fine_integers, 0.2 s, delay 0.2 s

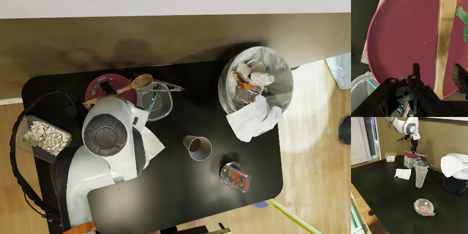R 804 176 187, 24 6 -97, 91 34 25, 46. Camera 761 100 821, -6 -20 -98, -7 -98 21
80400,17637,18737,16937,24260,2811,4643

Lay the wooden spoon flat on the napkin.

82248,17972,16779,16880,24018,2964,4624
